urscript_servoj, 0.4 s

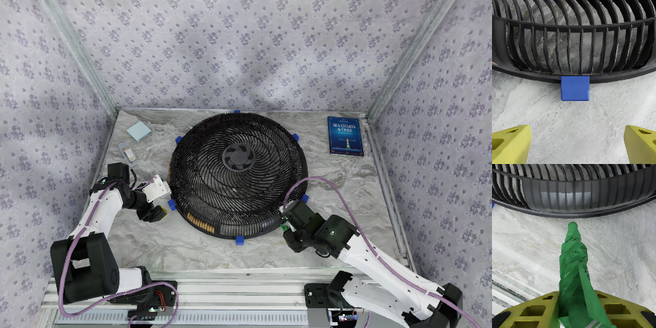R joints 47 60 50 -62 5 16, 155 -157 133, 28 17 -94, 52 -85 1, 18. L joints 12 81 48 -47 28 68, 269 288 76, 26 -42 -87, -84 -54 0, 63. Camera -92 4 968, 51 -1 -86, 2 -100 2
servoj([0.8228, 1.0391, 0.8790, -1.0859, 0.0948, 0.2720]) # right
rq_move(205) # right
servoj([0.2059, 1.4088, 0.8463, -0.8173, 0.4962, 1.1870]) # left
rq_move(82) # left

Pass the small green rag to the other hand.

servoj([0.9032, 1.0745, 0.8949, -0.9188, 0.1201, 0.6048]) # right
rq_move(255) # right
servoj([0.0226, 1.3386, 0.9679, -1.0631, 0.4672, 0.7965]) # left
rq_move(80) # left
